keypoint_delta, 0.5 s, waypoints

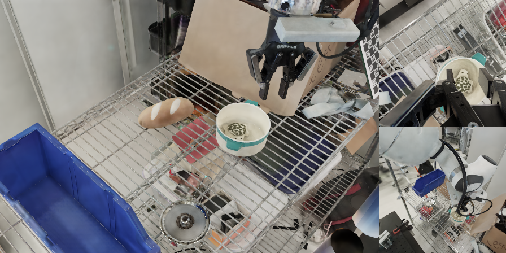R 167 536 596, -8 97 -22, -97 -13 -22, 38. Camera 718, 0 73 68, 100 0 0

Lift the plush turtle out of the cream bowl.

R453596549508490461497492477
